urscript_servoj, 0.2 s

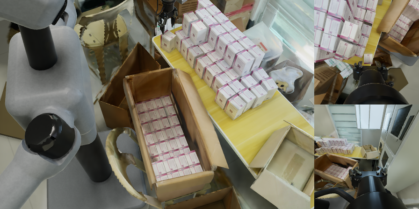R joints -131 51 109 122 49 -33 -53, 301 -445 280, 75 32 -58, 40 -92 2, 88. L joints 111 33 -52 -85 -52 36 52, 458 453 132, 0 -1 -100, -82 -57 0, 66. Camera 190 -550 1131, 11 51 -86, 98 -21 0
servoj([-2.2946, 0.8987, 1.9106, 2.1297, 0.8570, -0.5693, -0.9252]) # right
rq_move(0) # right
servoj([1.9327, 0.5743, -0.9118, -1.4880, -0.9025, 0.6356, 0.9149]) # left
rq_move(63) # left

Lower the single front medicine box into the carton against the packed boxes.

servoj([1.9792, 0.6387, -0.8557, -1.4611, -1.0054, 0.5768, 0.8369]) # left
rq_move(66) # left
